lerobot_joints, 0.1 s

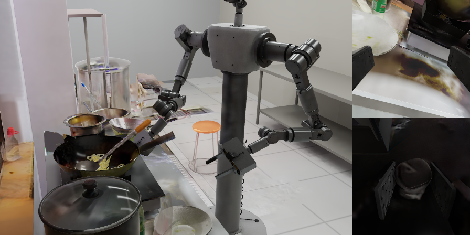R joints 134 -106 -115 -52 -30 69 56, 644 -141 133, 67 -26 -70, -37 -93 0, 35. L joints -63 -81 117 -123 10 27 -31, 462 277 189, 84 -39 -37, -24 -89 39, 81. Torso joints 414. Base. Head -15 48. Camera 1554 1257 969, -62 -70 -34, -75 66 0
{"right_j1.pos": 133.5, "right_j2.pos": -106.0, "right_j3.pos": -115.1, "right_j4.pos": -52.0, "right_j5.pos": -30.3, "right_j6.pos": 69.0, "right_j7.pos": 55.8, "right_grip.pos": 37, "left_j1.pos": -62.7, "left_j2.pos": -81.3, "left_j3.pos": 117.0, "left_j4.pos": -122.7, "left_j5.pos": 10.4, "left_j6.pos": 26.6, "left_j7.pos": -30.9, "left_grip.pos": 86, "t1.pos": 413.6, "forward.pos": 0.0, "left.pos": 0.0, "turn_left.pos": 0.0, "pan.pos": -14.9, "tilt.pos": 47.8}

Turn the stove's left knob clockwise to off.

{"right_j1.pos": 138.0, "right_j2.pos": -108.2, "right_j3.pos": -118.3, "right_j4.pos": -45.1, "right_j5.pos": -31.3, "right_j6.pos": 72.9, "right_j7.pos": 64.6, "right_grip.pos": 35, "left_j1.pos": -62.7, "left_j2.pos": -81.3, "left_j3.pos": 117.0, "left_j4.pos": -122.7, "left_j5.pos": 10.4, "left_j6.pos": 26.6, "left_j7.pos": -30.9, "left_grip.pos": 85, "t1.pos": 413.6, "forward.pos": 0.0, "left.pos": 0.0, "turn_left.pos": 0.0, "pan.pos": -14.8, "tilt.pos": 47.7}
